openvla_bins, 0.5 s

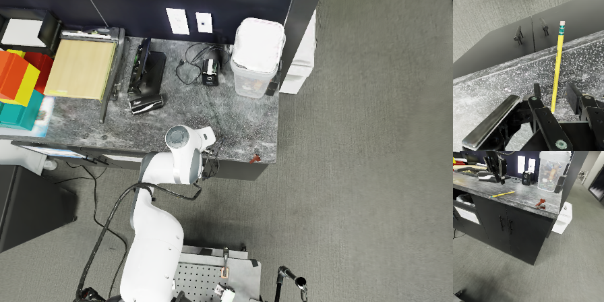R -110 -10 992, 8 9 99, -92 -38 11, 34. Camera 1039, 0 -25 -97

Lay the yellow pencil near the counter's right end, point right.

125 123 139 128 128 128 105
